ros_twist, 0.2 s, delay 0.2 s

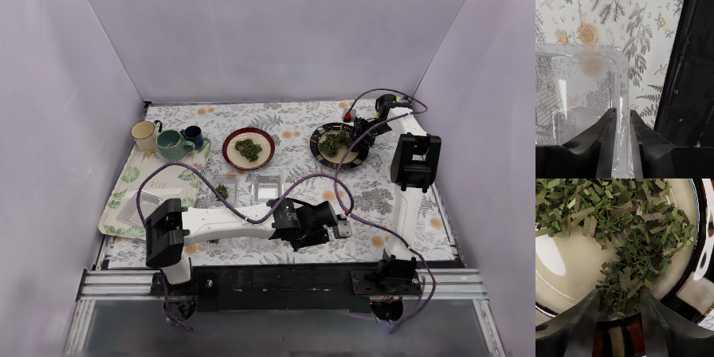R 507 -283 30, 22 58 -78, 94 -35 1, 34. L 104 -56 123, 19 -38 -90, -98 -12 -16, 11. Camera -183 28 944, 51 2 -86, 0 -100 -2

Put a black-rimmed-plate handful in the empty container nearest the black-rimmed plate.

right_twist: {linear: {x: 0.003, y: 0.007, z: 0.006}, angular: {x: 0.00, y: 0.00, z: 0.00}}
right_gripper: {position: 0.031}
left_twist: {linear: {x: -0.005, y: -0.007, z: -0.105}, angular: {x: 0.00, y: -0.01, z: -0.01}}
left_gripper: {position: 0.003}
